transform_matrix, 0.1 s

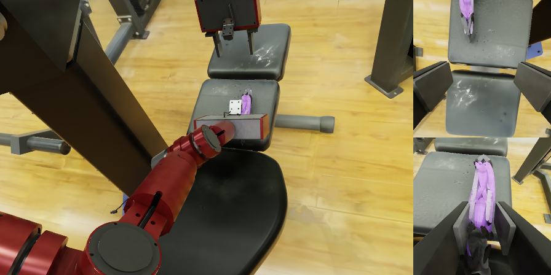R 360 -83 48, 22 66 -72, 95 -31 1, 27. L 387 103 117, -8 -27 -96, -95 32 -1, 77. Camera 381 -587 689, -15 59 -79, 96 -12 -27
right matrix: 0.216 0.952 0.219 0.360 0.688 -0.307 0.657 -0.083 0.693 0.009 -0.721 0.048; gripper: 0.027
left matrix: -0.308 -0.948 -0.082 0.387 -0.907 0.319 -0.275 0.103 0.287 -0.010 -0.958 0.117; gripper: 0.077

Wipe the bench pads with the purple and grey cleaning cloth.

right matrix: 0.219 0.951 0.219 0.359 0.692 -0.310 0.652 -0.100 0.688 0.009 -0.726 0.034; gripper: 0.000
left matrix: -0.307 -0.948 -0.081 0.388 -0.908 0.317 -0.273 0.104 0.285 -0.010 -0.958 0.117; gripper: 0.078
